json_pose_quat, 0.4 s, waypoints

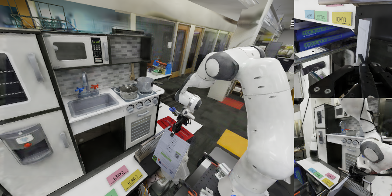R 425 -48 260, -5 72 -69, 5 -69 -72, 2. Camera 79 524 907, 66 -58 -48, -63 -77 6
{"arm": {"position": [0.425, -0.048, 0.260], "rotation": [0.391, -0.920, -0.031, 0.013], "gripper": 0.002}}

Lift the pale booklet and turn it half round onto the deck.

{"arm": {"position": [0.425, -0.045, 0.261], "rotation": [0.394, -0.918, -0.037, 0.017], "gripper": 0.000}}
